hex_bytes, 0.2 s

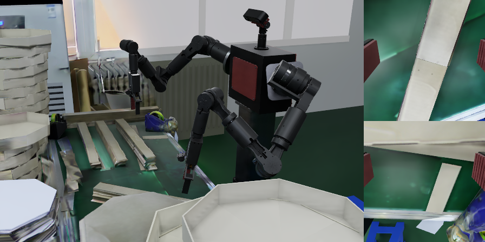R -256 732 2147, 0 100 -2, -36 2 93, 86. L 12 775 1391, -20 98 6, 4 -6 100, 86. Camera 920, 0 34 94, 100 0 0

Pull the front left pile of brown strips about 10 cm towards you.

8008008008008008000009A390F94D7D49159FC000
